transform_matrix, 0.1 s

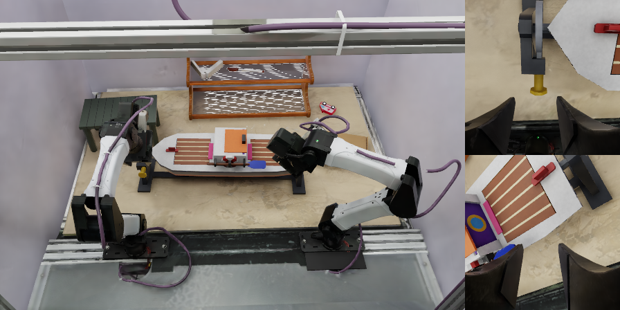R 176 -163 202, 73 -5 -68, -48 -75 -46, 45. L 213 294 180, 52 0 -86, -3 -100 -1, 49. Camera -638 29 1172, 66 -2 -75, -4 -100 0
right matrix: 0.484 -0.475 0.735 0.176 -0.661 -0.749 -0.049 -0.163 0.573 -0.462 -0.677 0.202; gripper: 0.045
left matrix: 0.855 -0.026 0.518 0.213 -0.028 -1.000 -0.004 0.294 0.518 -0.011 -0.855 0.180; gripper: 0.049

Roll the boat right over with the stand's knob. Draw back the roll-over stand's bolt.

right matrix: 0.488 -0.576 0.655 0.187 -0.770 -0.638 0.013 -0.186 0.410 -0.511 -0.755 0.199
left matrix: 0.866 -0.044 0.498 0.211 -0.043 -0.999 -0.013 0.294 0.498 -0.010 -0.867 0.173; gripper: 0.050
